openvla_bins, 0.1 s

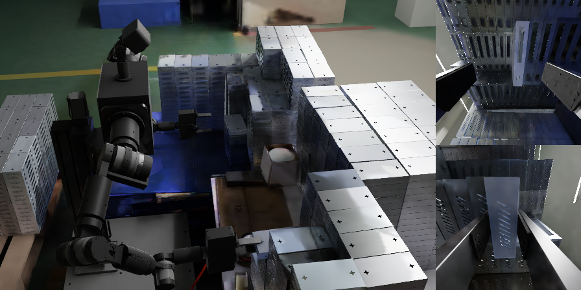R 122 315 1477, 98 -12 16, 0 -82 -57, 28. L -48 -117 2455, 99 -9 14, 0 83 56, 85. Camera 1416, 0 -83 -56

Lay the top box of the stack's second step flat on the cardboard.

124 121 126 128 128 128 0 128 128 128 128 128 128 255
